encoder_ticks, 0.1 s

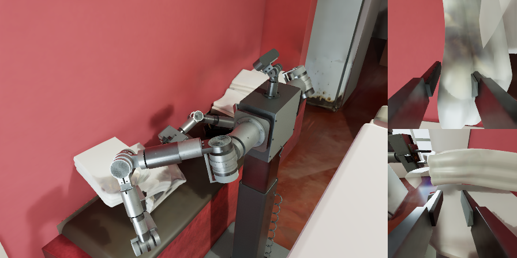R joints 146 -108 -134 -57 68 48 -41, 440 284 326, 17 93 -33, 98 -17 1, 25. L joints -165 -51 102 93 -115 120 -87, 383 545 329, 91 -42 7, 6 -4 -100, 31. Camera -504 1268 1400, 49 -67 -56, -81 -59 0
3707,816,527,1402,2818,2596,1582,25,169,1468,3211,3110,735,3413,1060,31

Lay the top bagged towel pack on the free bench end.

3668,890,534,1298,2819,2626,1605,25,181,1509,3262,3016,714,3435,963,0
